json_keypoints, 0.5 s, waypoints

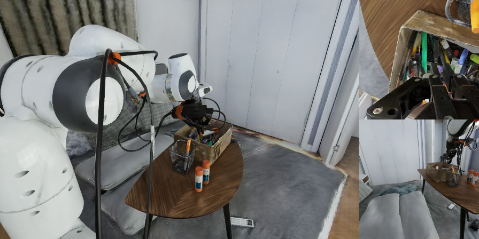R 613 39 148, 25 -15 -96, -25 94 -21, 13. Camera -55 -319 603, 72 51 -47, 57 -82 -2
{"arm": {"points": [583.0, 57.3, 262.6, 617.1, 23.6, 151.4, 608.7, 54.7, 144.3]}}

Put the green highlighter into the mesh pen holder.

{"arm": {"points": [657.1, 63.4, 241.9, 671.9, 20.0, 129.8, 662.7, 51.4, 121.5]}}
